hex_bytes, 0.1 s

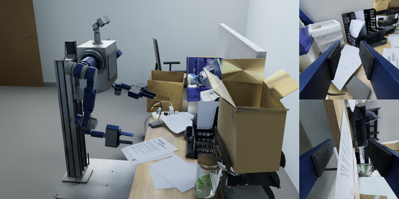R -125 905 1701, 99 12 -6, 11 -98 -18, 58. L 25 699 1991, 89 17 -43, -46 16 -88, 31. Camera 940, 0 34 94, 100 0 0

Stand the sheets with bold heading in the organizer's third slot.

7FA7EC8BC800800800500800800800800800800A87
